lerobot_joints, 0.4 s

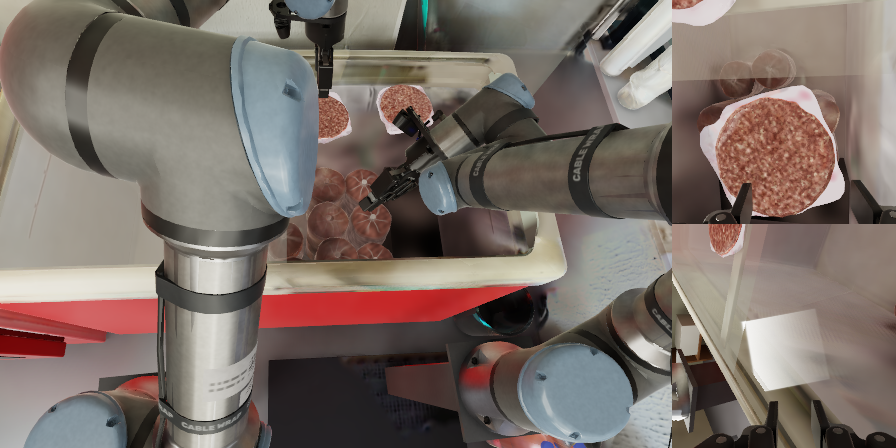R joints -71 -108 -134 -35 142 -10, 348 -102 35, -32 72 -61, 26 -56 -79, 26. L joints -107 -132 -70 -77 88 -104, 631 -35 42, -17 1 -98, 98 -5 -17, 70. Camera 56 41 722, 35 -10 -93, -10 -99 7
{"right_j1.pos": -71.5, "right_j2.pos": -108.5, "right_j3.pos": -134.2, "right_j4.pos": -34.7, "right_j5.pos": 141.8, "right_j6.pos": -9.9, "right_grip.pos": 30, "left_j1.pos": -106.5, "left_j2.pos": -132.1, "left_j3.pos": -70.4, "left_j4.pos": -77.2, "left_j5.pos": 87.6, "left_j6.pos": -103.5, "left_grip.pos": 80}

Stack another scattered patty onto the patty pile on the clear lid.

{"right_j1.pos": -71.6, "right_j2.pos": -108.5, "right_j3.pos": -134.1, "right_j4.pos": -34.8, "right_j5.pos": 141.7, "right_j6.pos": -9.9, "right_grip.pos": 30, "left_j1.pos": -106.4, "left_j2.pos": -135.4, "left_j3.pos": -72.2, "left_j4.pos": -72.5, "left_j5.pos": 87.7, "left_j6.pos": -103.3, "left_grip.pos": 80}
